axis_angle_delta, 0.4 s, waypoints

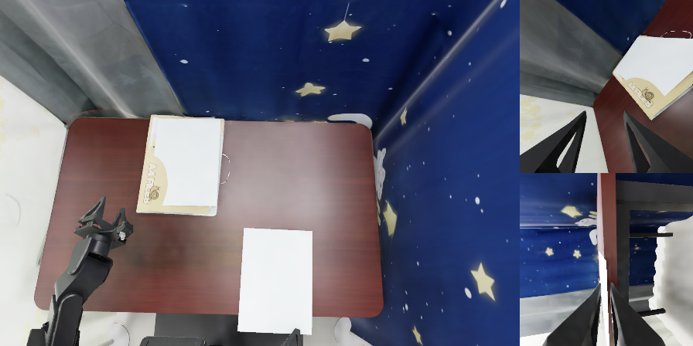R 54 -227 4, 95 -28 -14, -14 3 -99, 13. L 362 254 200, 93 -3 -38, -32 -56 -76, 55. Camera 211 -120 1078, 27 1 -96, 3 -100 0

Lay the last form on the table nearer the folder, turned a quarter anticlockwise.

right position: 0.0 0.0 0.2; rotation: 0.85 -0.53 0.08 0.1; gripper: 0.0
left position: 0.0 0.0 0.0; gripper: 5.6
